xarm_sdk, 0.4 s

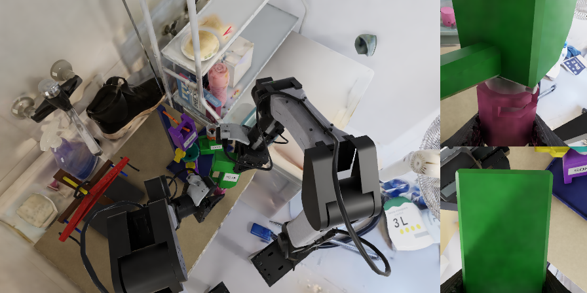R 247 -152 280, 0 57 -82, 76 -53 -37, 40. L 237 -80 171, -10 -90 -43, -98 1 20, 32. Camera 71 30 987, 32 -23 -92, -58 -81 0
right.set_servo_cartesian([247.0, -151.6, 280.2, -155.9, -25.5, 44.3])
right.set_gripper_position(363)
left.set_servo_cartesian([237.3, -80.5, 171.2, 155.4, -61.8, -68.7])
left.set_gripper_position(288)

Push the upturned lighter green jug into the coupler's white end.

right.set_servo_cartesian([248.1, -148.4, 284.6, -153.9, -27.1, 43.5])
right.set_gripper_position(0)
left.set_servo_cartesian([218.0, -73.7, 155.6, 146.1, -56.0, -61.2])
left.set_gripper_position(0)
